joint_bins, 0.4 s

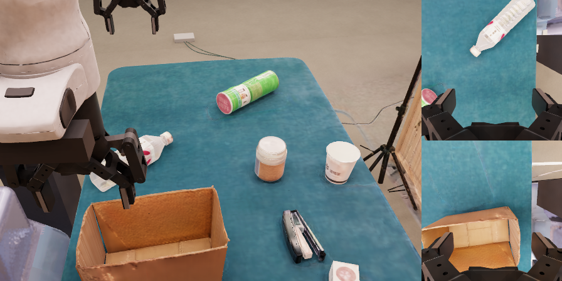R joints 1 -41 0 -154 -1 113 46, 330 -250 317, 1 -1 -100, -100 0 -1, 85. L joints 0 -41 -1 -154 -1 111 45, 324 244 318, -1 0 -100, -100 1 1, 85. Camera 466 -561 660, 2 77 -63, 100 -4 -1

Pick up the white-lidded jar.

131 134 140 132 136 130 146 255 124 155 142 135 113 145 144 255
